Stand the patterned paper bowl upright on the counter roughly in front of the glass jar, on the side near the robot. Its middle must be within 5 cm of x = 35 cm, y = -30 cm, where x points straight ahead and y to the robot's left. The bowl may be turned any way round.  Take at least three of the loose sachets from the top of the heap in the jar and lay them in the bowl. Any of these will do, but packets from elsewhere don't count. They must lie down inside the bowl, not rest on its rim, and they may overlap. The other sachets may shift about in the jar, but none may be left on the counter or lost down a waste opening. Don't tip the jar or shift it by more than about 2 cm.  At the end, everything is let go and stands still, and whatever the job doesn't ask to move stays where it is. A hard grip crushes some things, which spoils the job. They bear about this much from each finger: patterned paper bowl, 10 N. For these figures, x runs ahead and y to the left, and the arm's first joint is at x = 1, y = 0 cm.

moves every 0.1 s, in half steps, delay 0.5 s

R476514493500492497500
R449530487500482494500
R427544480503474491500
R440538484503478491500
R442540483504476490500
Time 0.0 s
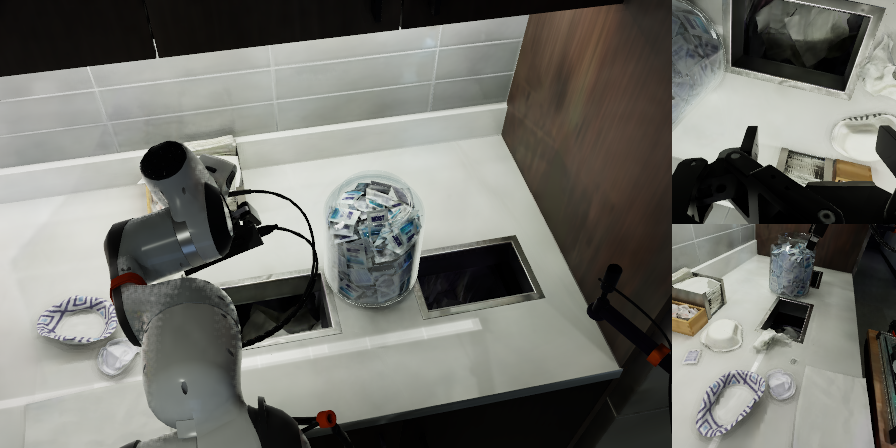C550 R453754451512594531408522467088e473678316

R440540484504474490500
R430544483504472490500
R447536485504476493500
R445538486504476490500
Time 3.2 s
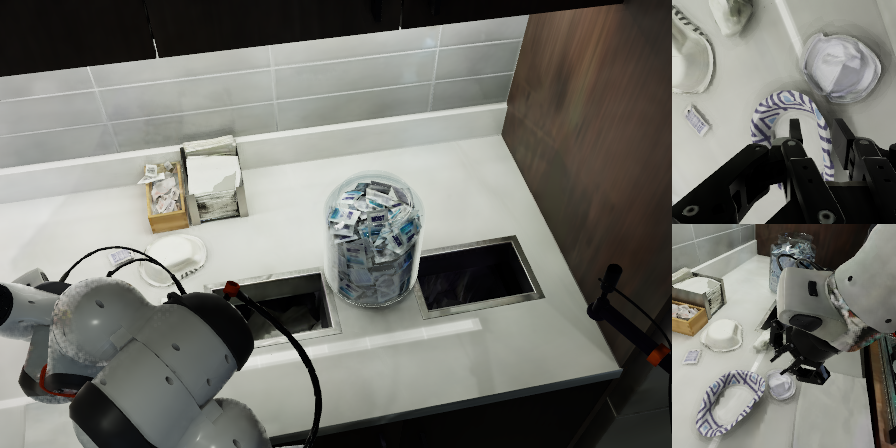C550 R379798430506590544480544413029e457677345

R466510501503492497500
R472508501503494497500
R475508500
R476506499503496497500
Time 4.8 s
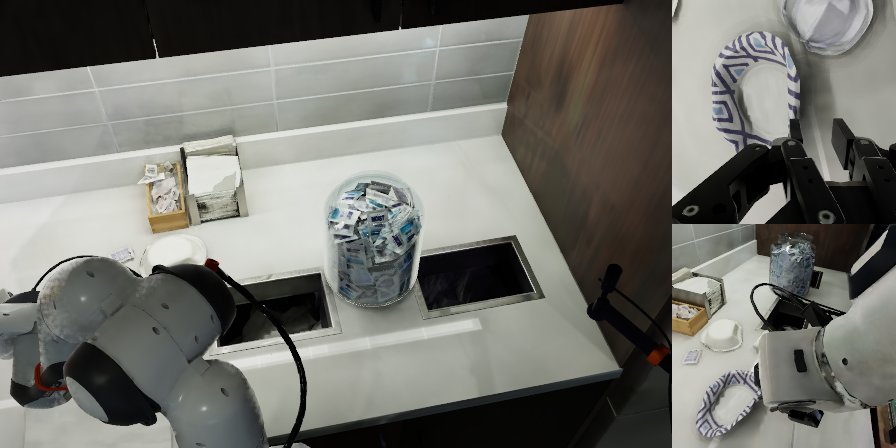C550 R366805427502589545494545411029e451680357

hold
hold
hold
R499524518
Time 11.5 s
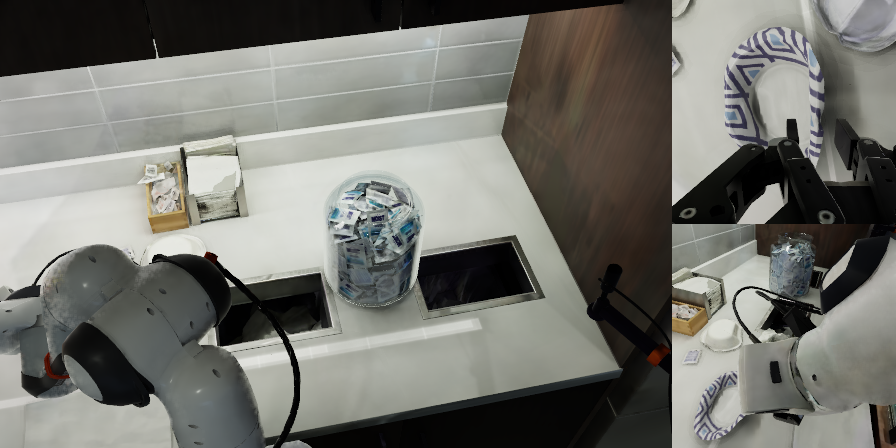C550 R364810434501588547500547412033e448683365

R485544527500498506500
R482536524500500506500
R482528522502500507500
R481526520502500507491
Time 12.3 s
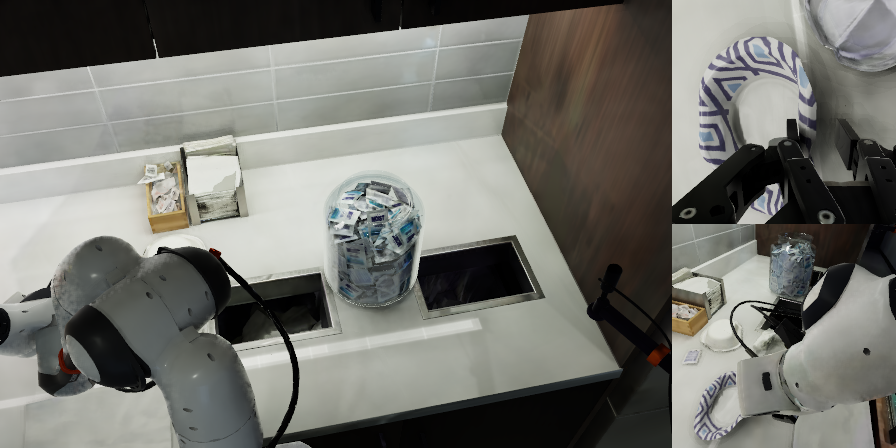C550 R367820437502589545503545411033e446687372

R483518514
R483514512
R485512510
R486510509
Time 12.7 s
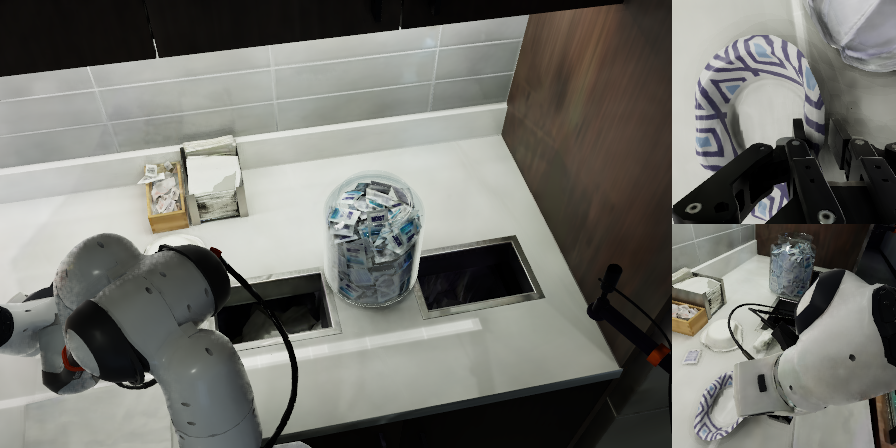C550 R366822438502589545502545411024e446688374

R489510509
R490508504
R493504502
R496500499
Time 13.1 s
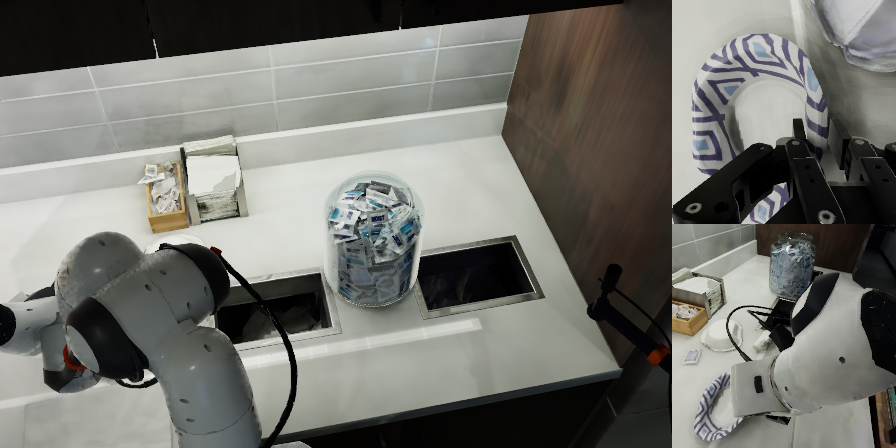C550 R366823439501590544502544410024e445689375

hold
hold
R504498501
R504498501
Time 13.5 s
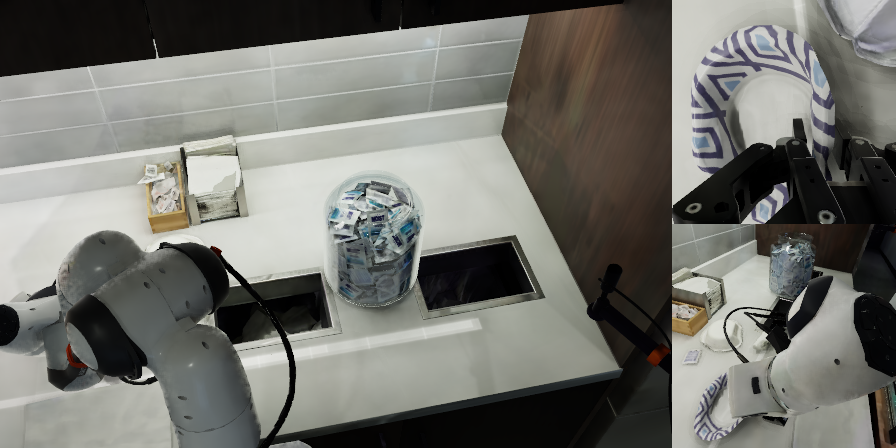C550 R365825440499589545502545411024e445690376

R503498500
hold
hold
hold
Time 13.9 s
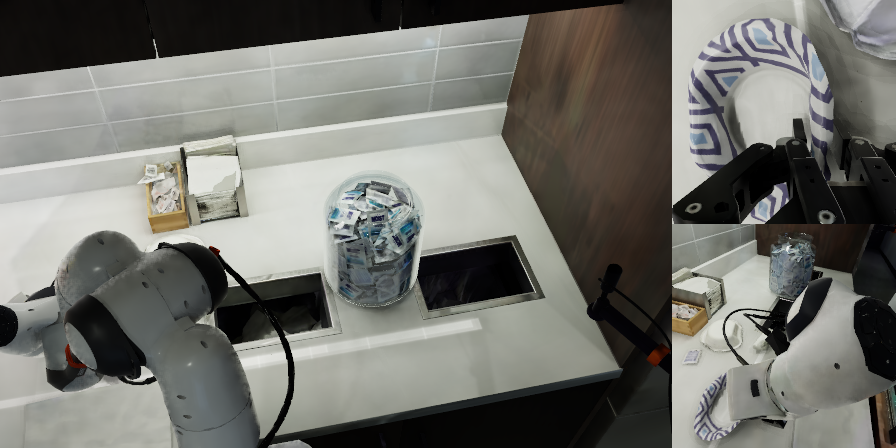C550 R364825440499589545502545411024e444691376

hold
R501498499501500499491
R501498499501500499491
R501498499500502500492
R503498500
R503498500
R503498500
R503498500
R503498500
R503498500
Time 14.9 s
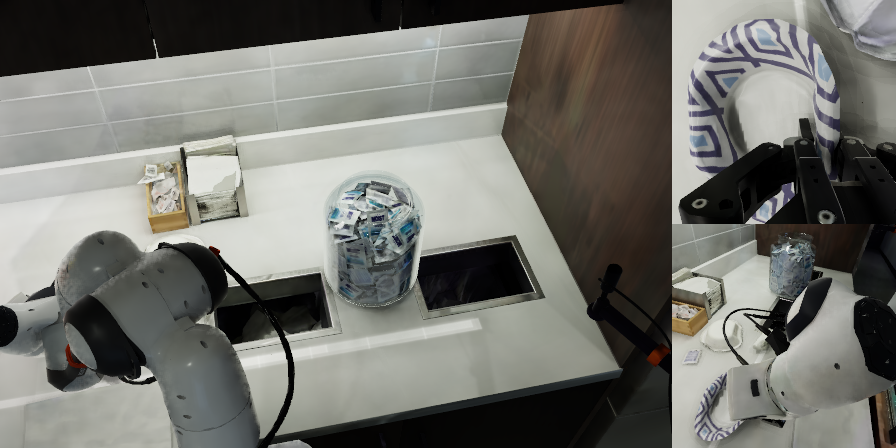C550 R364825440499589545502545411015e444691376

R503498500
R504498499507500498500
R504498499513500498500
R504498499518500498500
R506498497521500498500
R508494497516500498500
R508490497510500498500
R511480500507500498500
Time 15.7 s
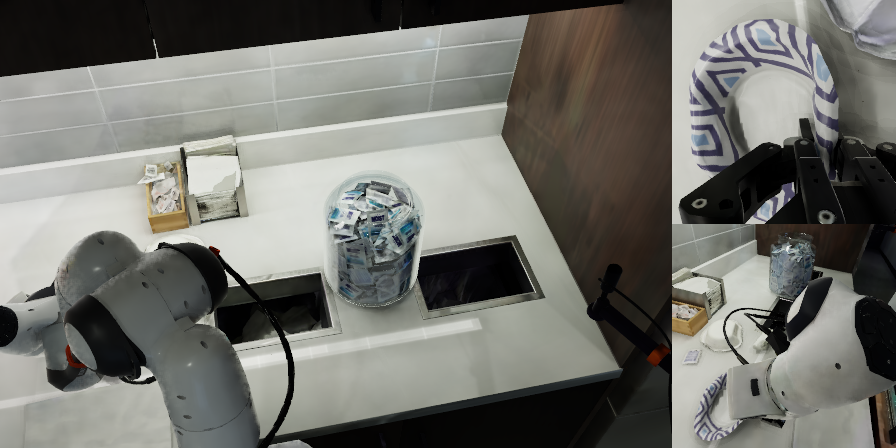C550 R364824440499589547501547412015e444690376

R510472501
R511458500
R511446497
R513432493
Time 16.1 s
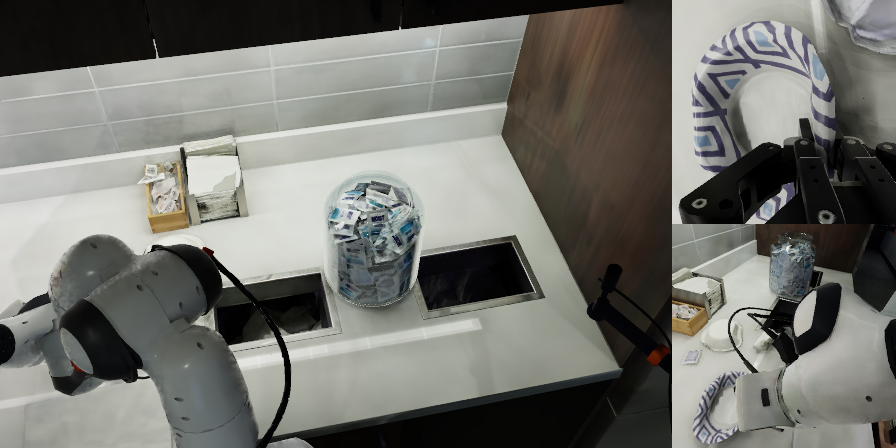C550 R363824440499585552501552415015e443690375

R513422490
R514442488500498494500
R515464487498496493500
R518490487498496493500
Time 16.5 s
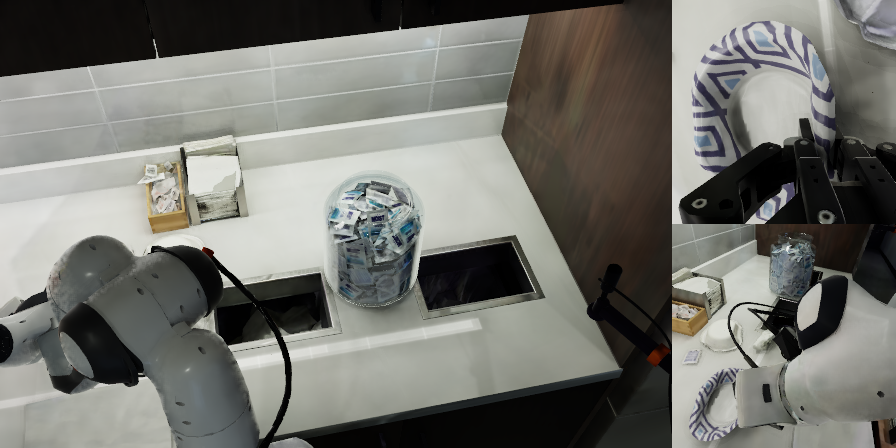C550 R363820441498584554500554416015e444689373

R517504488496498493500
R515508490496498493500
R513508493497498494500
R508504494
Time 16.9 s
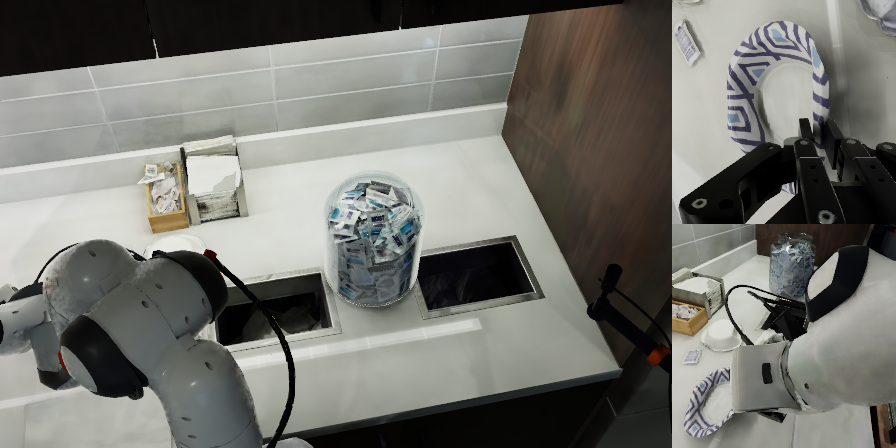C550 R362810441497583556499556417015e446685367

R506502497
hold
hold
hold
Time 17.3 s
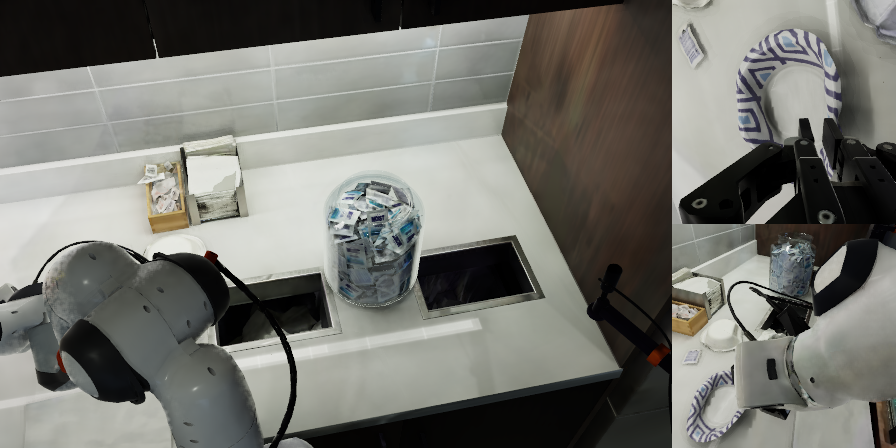C550 R363809440499583555500555417015e447684366

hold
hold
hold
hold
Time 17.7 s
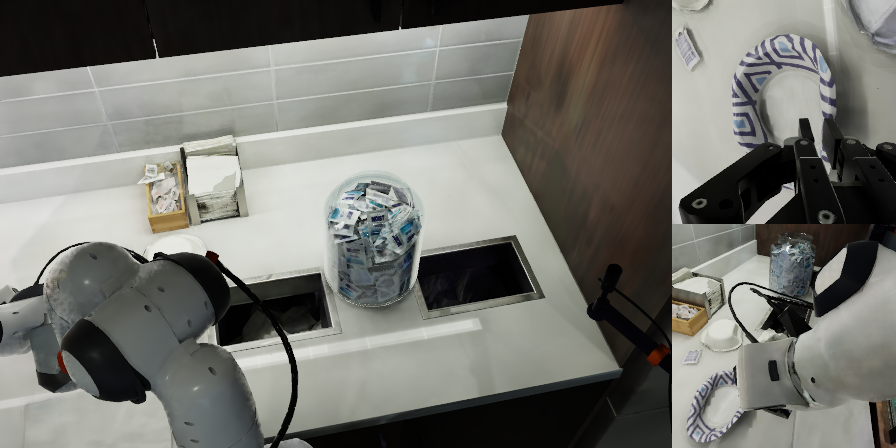C550 R364810440499584555502555416015e448684366

R495504485492492500517
R492510468483484500517
R491518480477484500515
R490524499473488502506
R490540519480494503500
R485556530487496504500
R477566533493496507500
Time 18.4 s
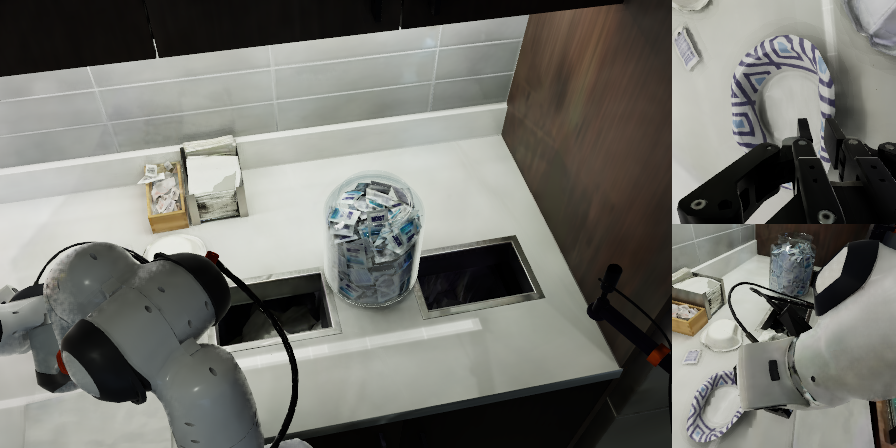C550 R364810438499585552504552415026e448684366

R470570535496496507500
R470558535499496507486
R469548532499498507486
R465532522500506508489
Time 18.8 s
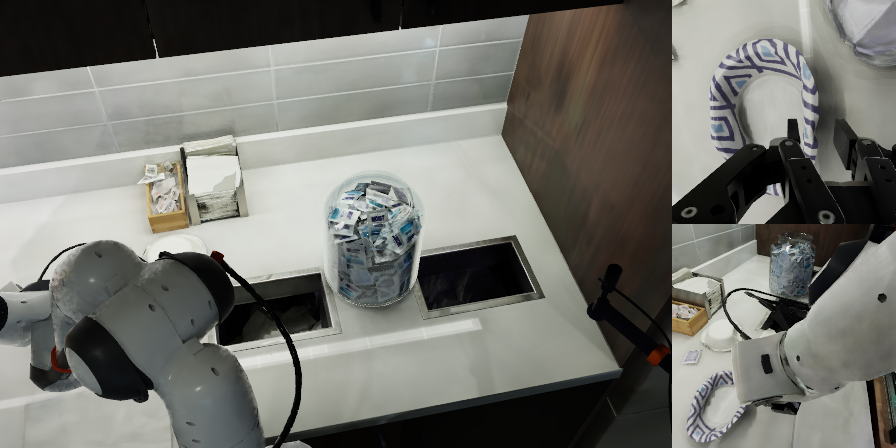C550 R366812438500590544508544411032e449684367

R461522515502514507500
R454516511502528507500
R451514508503538506500
R449514507503548503500
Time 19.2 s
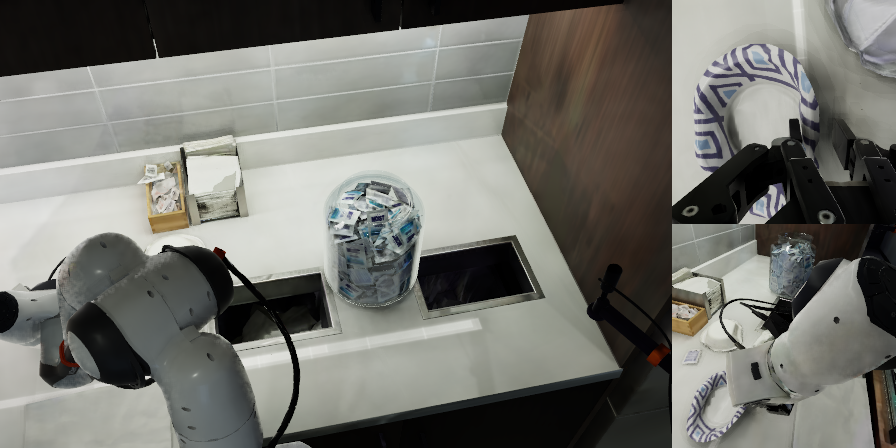C550 R367820440500591542509542409020e447687372

R448516505501552501500
R446518507501554501500
R446520510500554503500
R448522514500554503500
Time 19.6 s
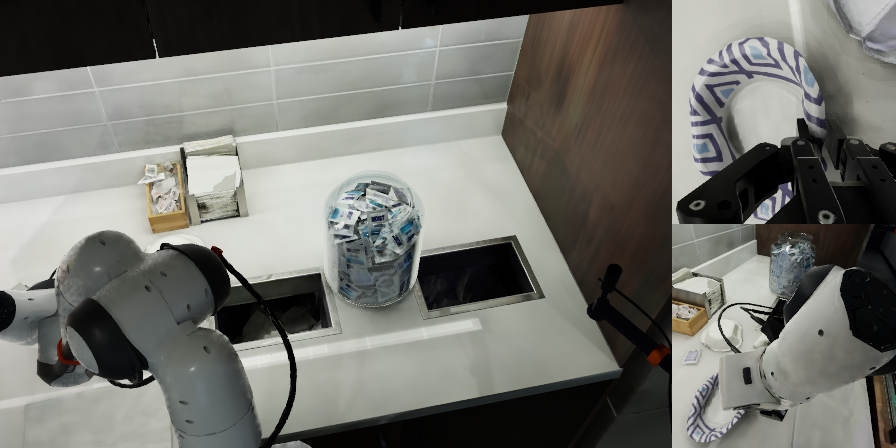C550 R364821441501591542501542409018e445689374

R451524517500556503500
R451526519501556501500
R451526519501556501500
R451526522503556500500
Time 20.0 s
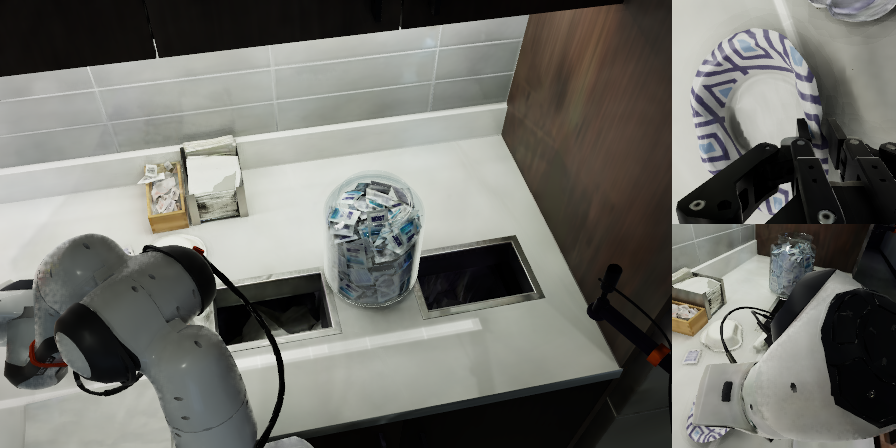C550 R359820439513591540476542413018e440692375

R452528524503556500500
R455528526503556500500
R460528528503556500500
R464528532504556499500
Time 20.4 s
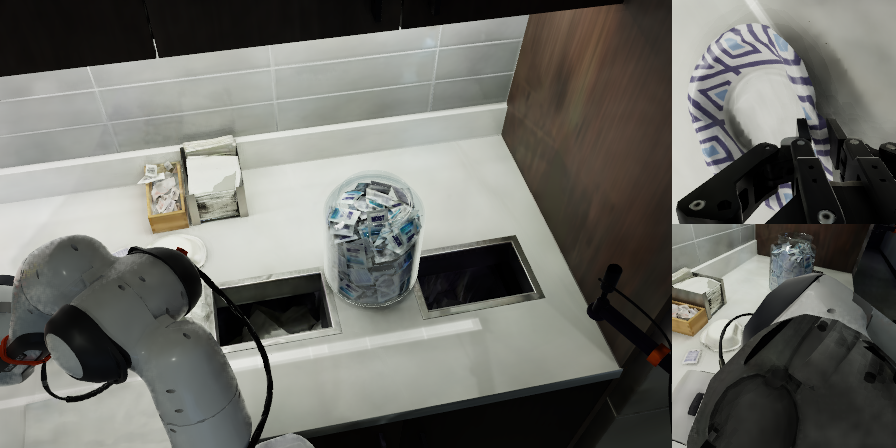C550 R355819439521591536456541420018e435696377

R467528535504558499500
R471528530504548499500
R475530529504538499500
R479528524506524497511
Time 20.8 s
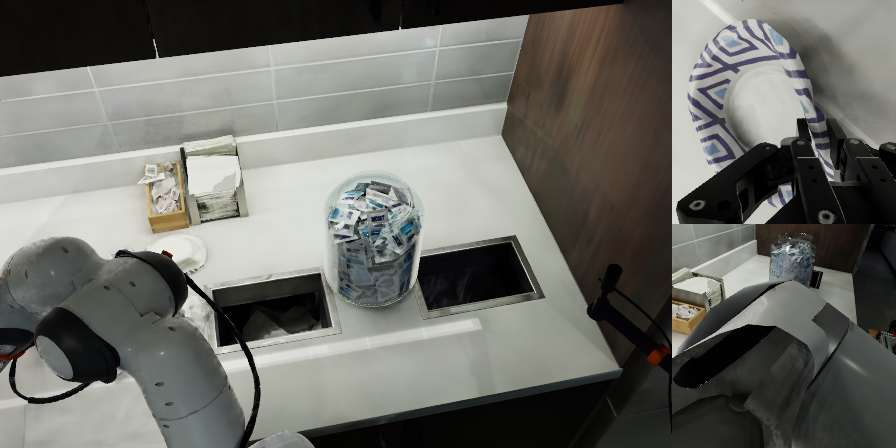C550 R351819439529591529437541434018e429701380

R483524520506516497511
R476494510506510497508
R466466503506508497500
R460442498506506497500
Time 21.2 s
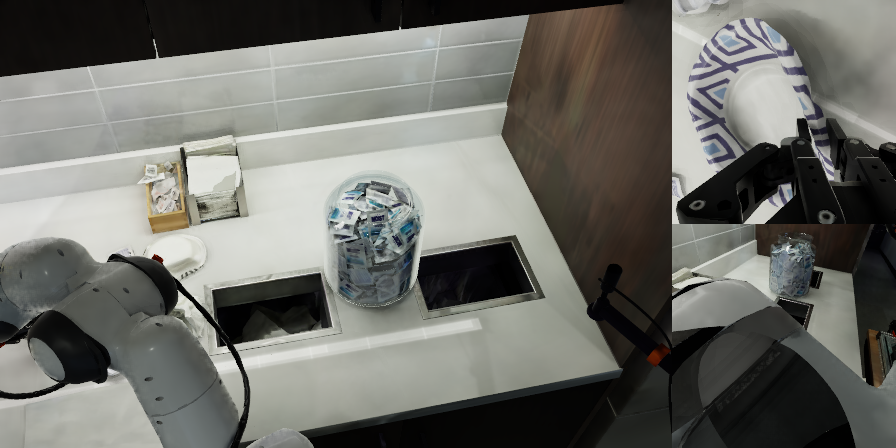C550 R348819441535591520423540451018e424707382

R456430494506506497500
R473438505497500506500
R492452517492496514500
R522474535482492524500
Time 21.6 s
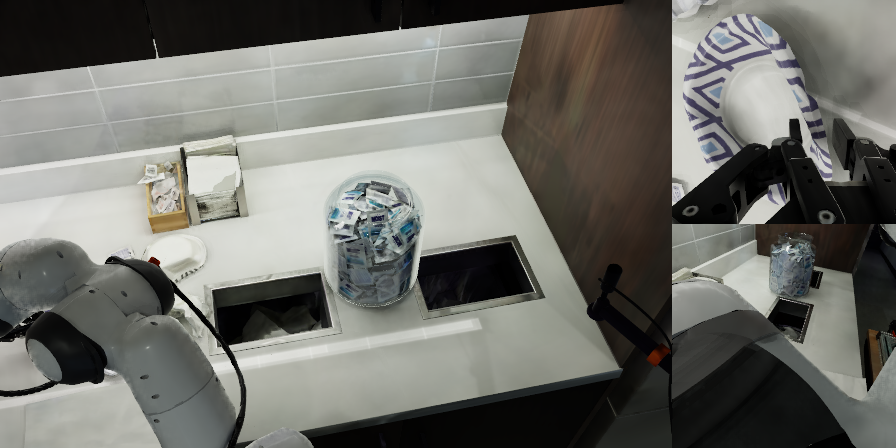C550 R346818442537591518420541456029e422710382

R541490547477490530500
R555504553474486536500
R560510553474486539500
R560514544474486539500
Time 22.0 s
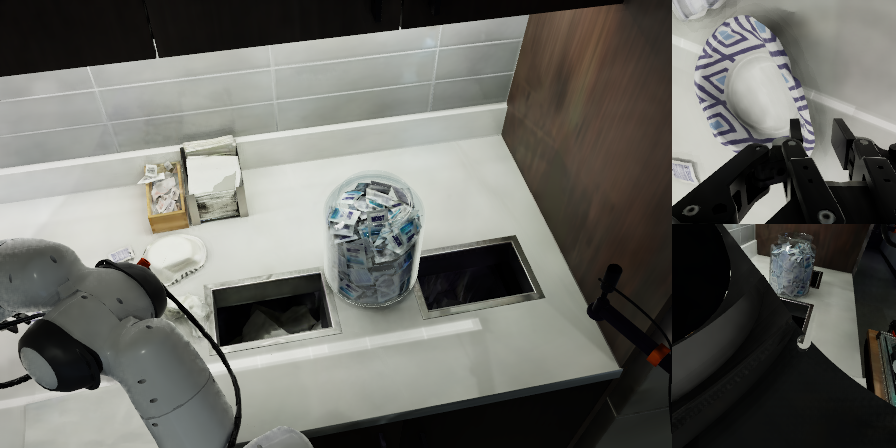C550 R340807440535592517419539456029e422709381

R557514538474486539500
R553516537475484540500
R552516539475484540500
R552518541475486540500
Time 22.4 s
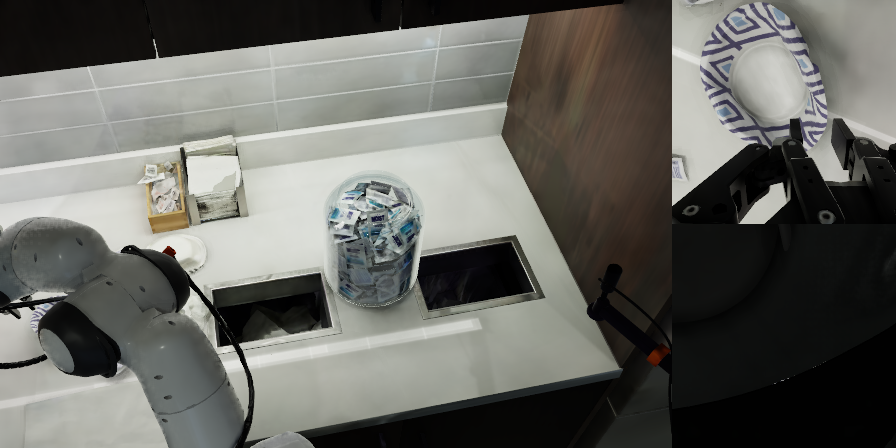C550 R344802445520598505417520447029e430703383

R552520544475486540500
R549524547475488540500
R545530549475488540500
R538534547475488537500
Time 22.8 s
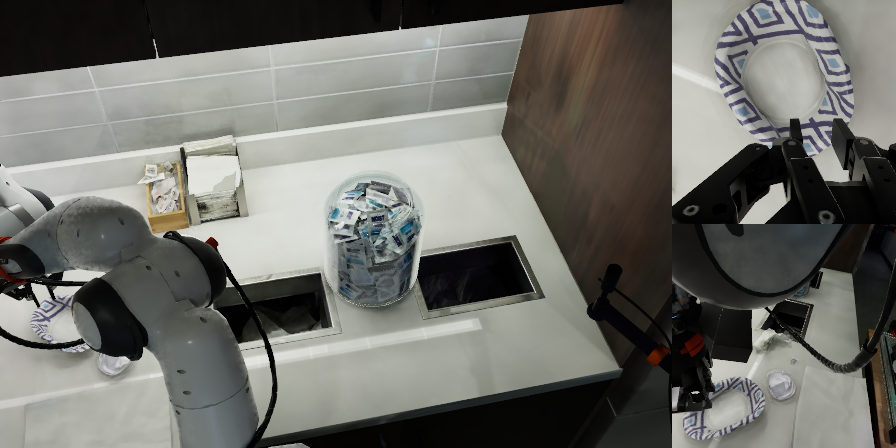C550 R352802451500599490420494440029e442699387

R532536542477490533500
R525532538478492529500
R511526532483494520500
R506522531485496516500
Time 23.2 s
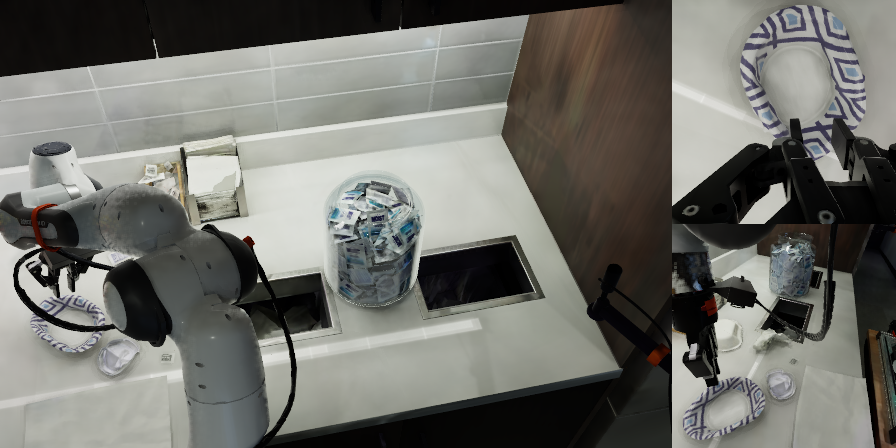C550 R362801457480594473431467436029e453700392

R505520530488496513500
R506520531488498513500
R511522532488498513500
R513524532488498513500
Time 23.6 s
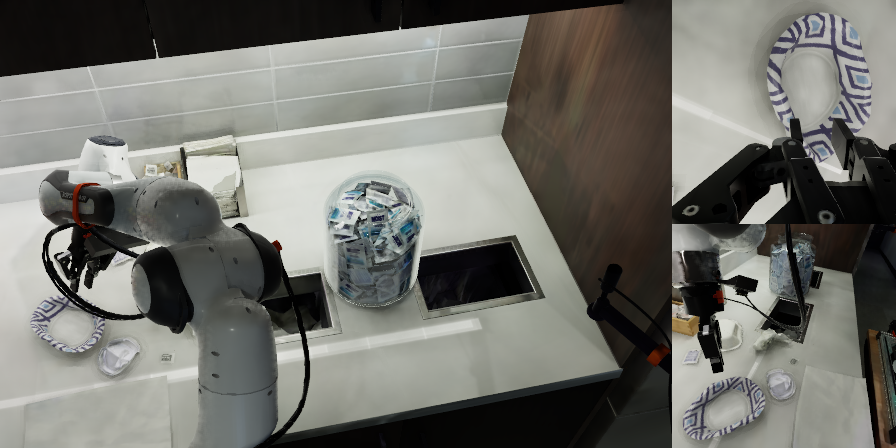C550 R368804460468587462441450437029e459704398

R515526534488498513500
R512526531490500510500
R508524527492502506500
R503524523494504503500
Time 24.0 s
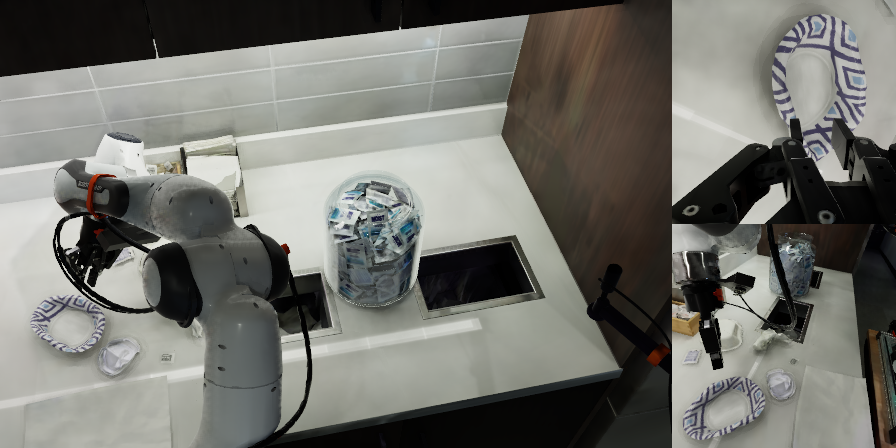C550 R369804461465583457445445437029e461707401

R500522520
R502522518
R503522517
R503522517
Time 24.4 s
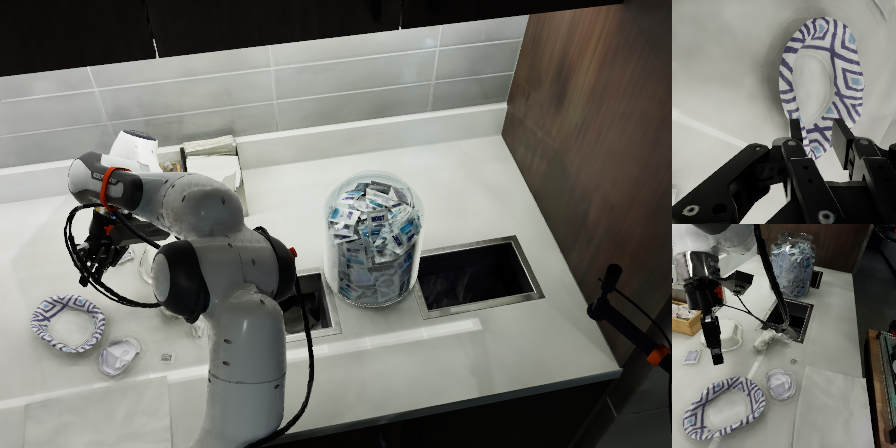C550 R371804463461579453450439438029e463710403

R504518513
R506514508
R506506506
R506502503
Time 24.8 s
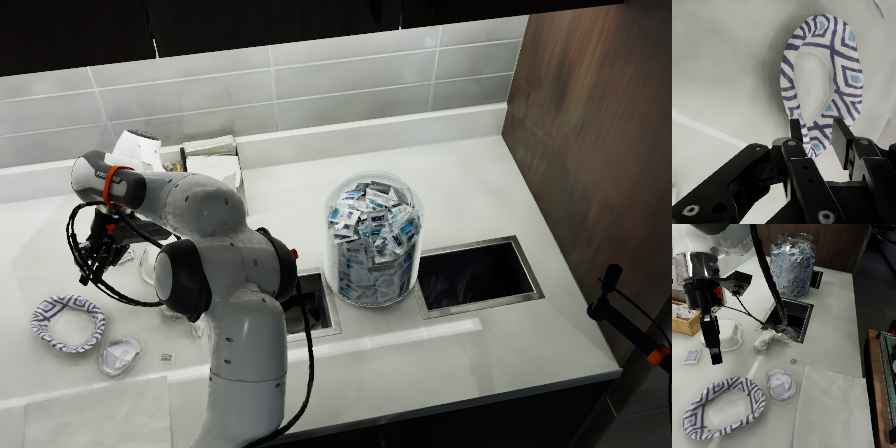C550 R370805464460578452451438439029e464712405

R504498501
hold
hold
R503502497
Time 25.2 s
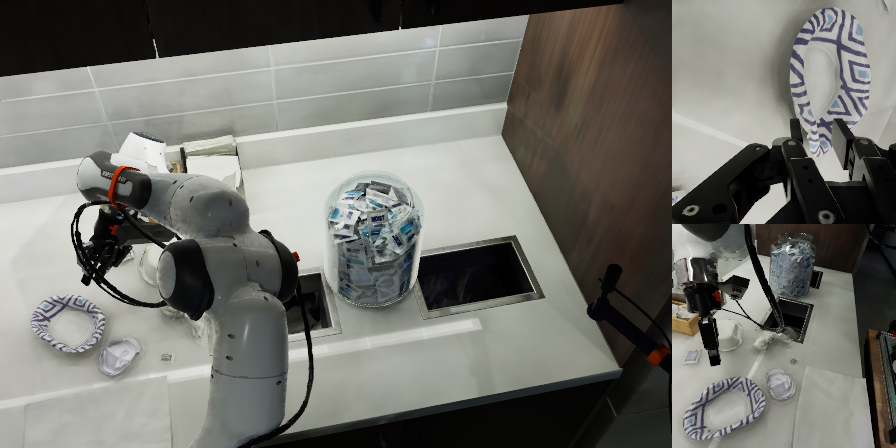C550 R370807466458577451451436441029e464714406

hold
hold
R504498499
R503496500
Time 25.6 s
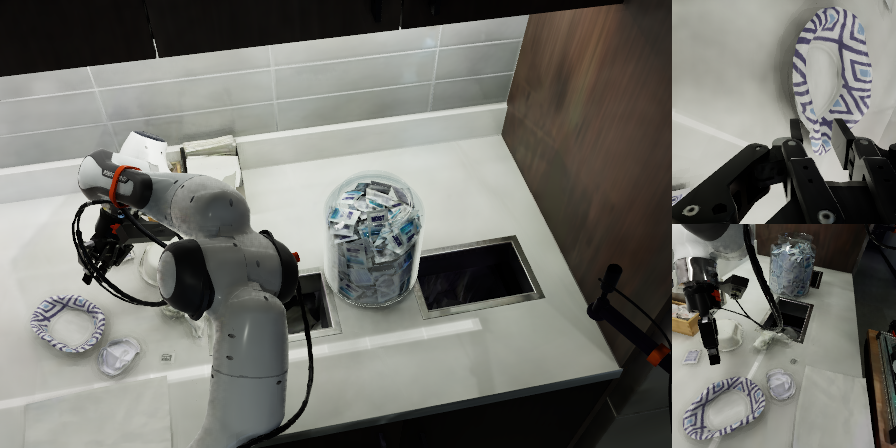C550 R371807466458577452451436441029e464715407

hold
hold
R501502496
R501502496
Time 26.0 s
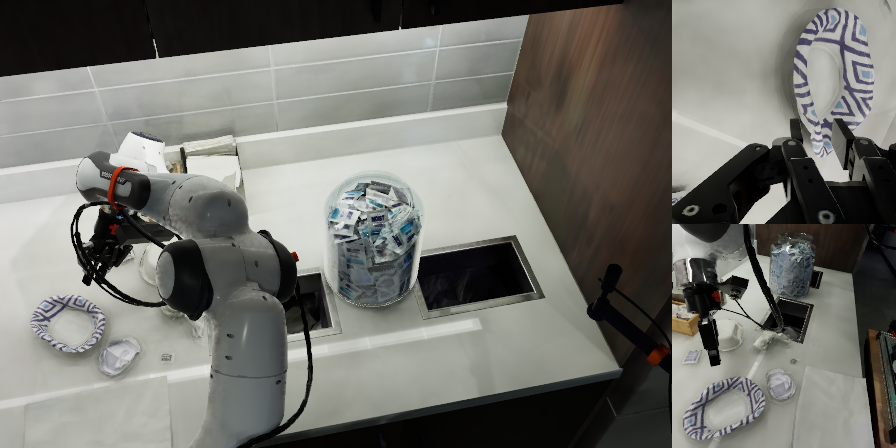C550 R371807466459578452450437441029e463715406

R501502496
R497504494501484499500
R493504496506470497500
R486504500510460496500
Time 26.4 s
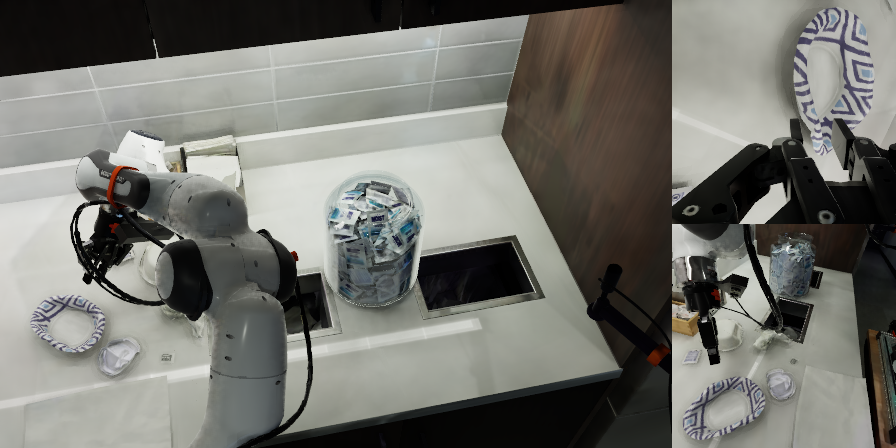C550 R371807467460578452450437440029e463714406

R475504509513454498500
R472508515511452500500
R472514518510452501500
R475534512506466503500
R476552502502480507500
R480570489499490507500
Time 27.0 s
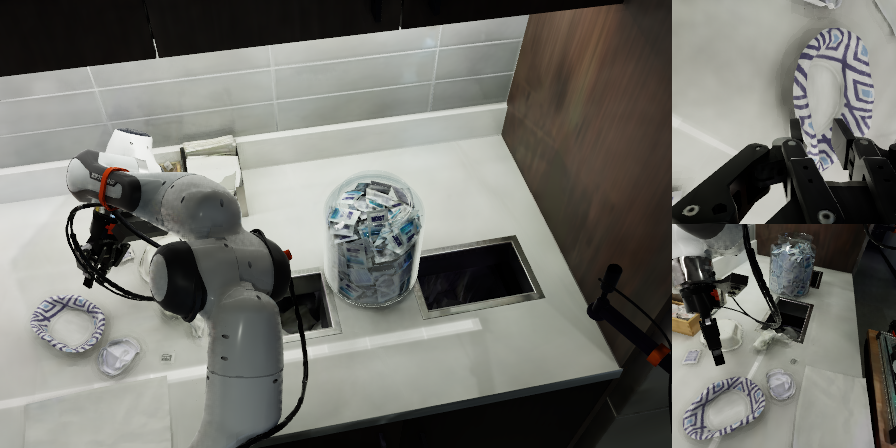C550 R372807464470581450455441432029e460715406

R483578481497494509500
R481576482500496508500
R480570481502498507500
R481556485503498508493
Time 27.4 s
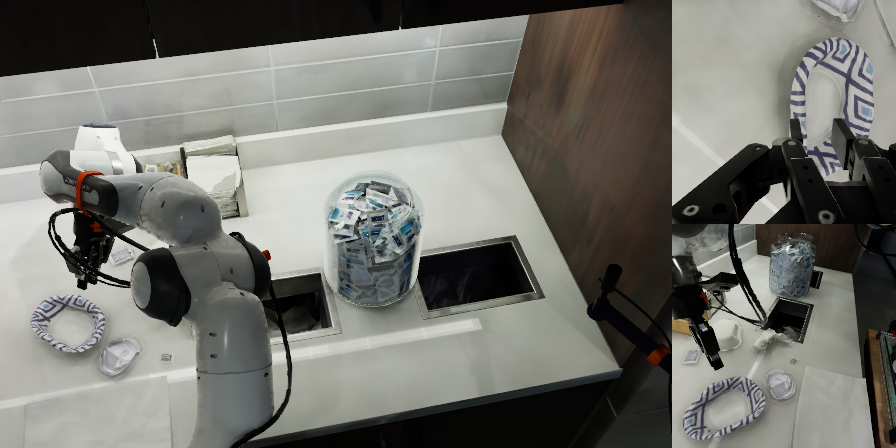C550 R368807463483585450468447421029e453719407

R484544490503498508493
R486532497504498507495
R487526502504498507500
R489522503504498507500
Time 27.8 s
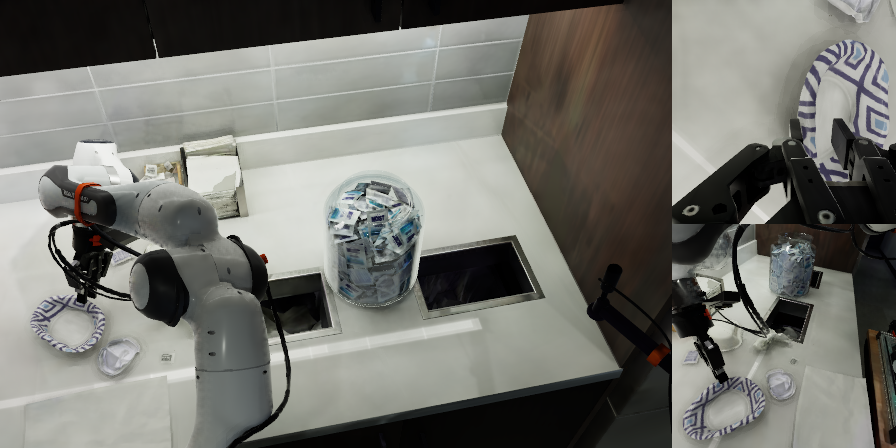C550 R367817459485584447470445422029e451722408

R489520506503498508500
R489518506503498508493
R490516507503498508493
R490516507503498508495
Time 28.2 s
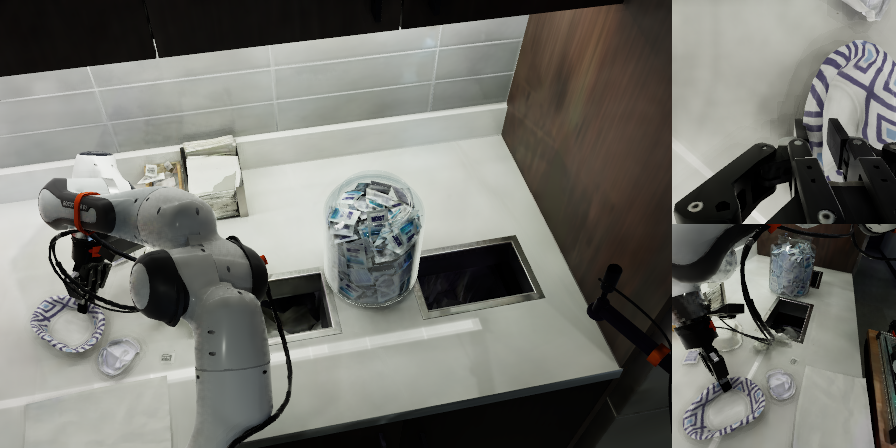C550 R366820456485584447471445422021e451722408

R490516507502500507500
R492514506502500507500
R493510504
R496506501
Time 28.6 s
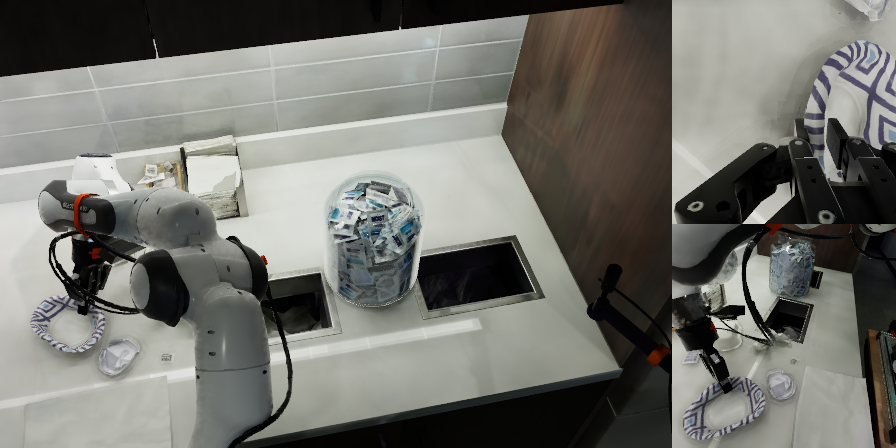C550 R366821456485584447471445421015e451722408

hold
R499496499
R497494497
R496494496492500503500
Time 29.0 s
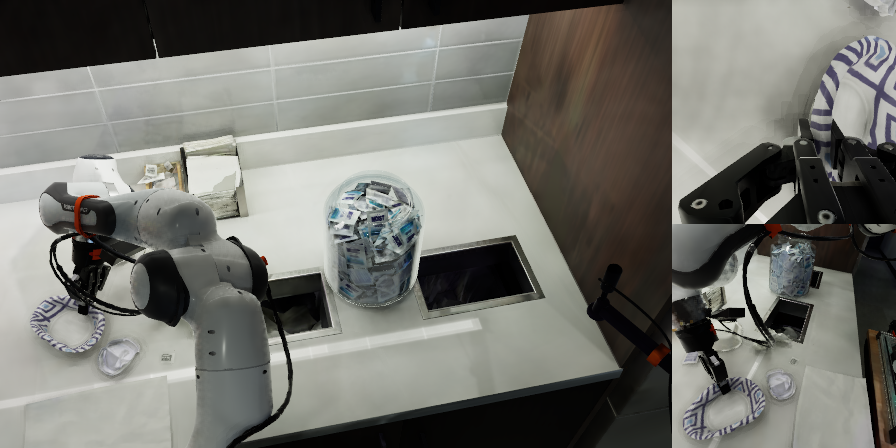C550 R365822457483584449472446421015e451722408

R496494496485500505500
R497496497475500509500
R496494499468500511500
R494494503462500513500
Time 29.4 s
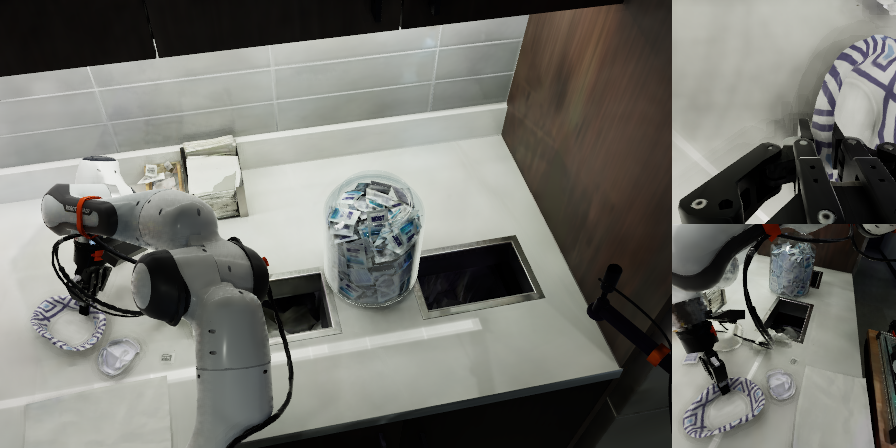C550 R365823457482584449473446420015e452723409

R493494504461502515500
R490490504469502512500
R487486504479500507500
R487476502487500504500
